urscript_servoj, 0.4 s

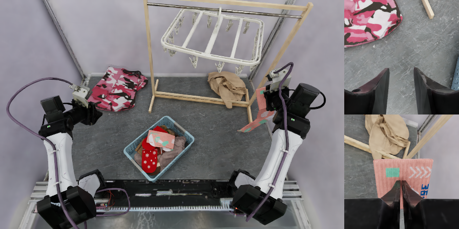R joints -32 55 70 -37 -31 -32, 287 -398 345, 95 2 -32, 13 -93 33, 2. L joints 24 53 52 -35 43 27, 278 312 237, 81 -39 -43, -43 -90 1, 32. Camera -193 1 891, 57 -2 -82, -1 -100 2
servoj([-0.5647, 0.9595, 1.2238, -0.6376, -0.5375, -0.5599]) # right
rq_move(248) # right
servoj([0.4228, 0.9231, 0.9043, -0.6151, 0.7519, 0.4701]) # left
rq_move(160) # left

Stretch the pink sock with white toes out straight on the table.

servoj([-0.3472, 0.8937, 1.3025, -0.8276, -0.3995, -0.5188]) # right
rq_move(255) # right
rq_move(162) # left
